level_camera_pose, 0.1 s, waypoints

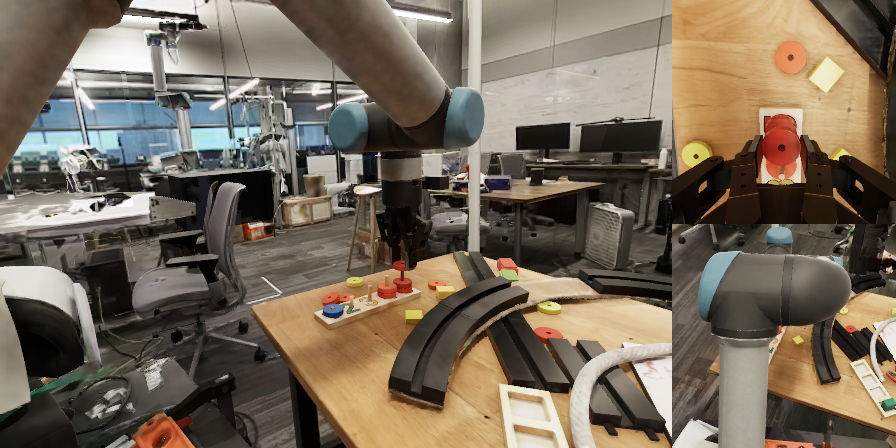R 119 221 659, 0 100 0, 53 0 -85, 33. Camera 302, -1 22 98, 100 5 0
R530555415500600500553500415033

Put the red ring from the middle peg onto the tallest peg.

R530559415500600500554500416017
